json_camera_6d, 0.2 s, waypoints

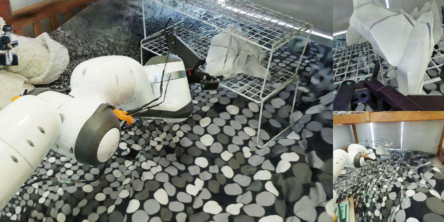R 154 -135 1359, 76 -18 63, 58 64 -51, 88. Camera 898, 0 -81 -58
{"arm": {"position": [0.154, -0.135, 1.359], "rotation": [0.309, -0.748, -0.588, 0.575, 0.639, -0.511], "gripper": 0.088}}

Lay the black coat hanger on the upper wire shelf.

{"arm": {"position": [0.154, -0.138, 1.359], "rotation": [0.309, -0.746, -0.590, 0.575, 0.641, -0.508], "gripper": 0.088}}
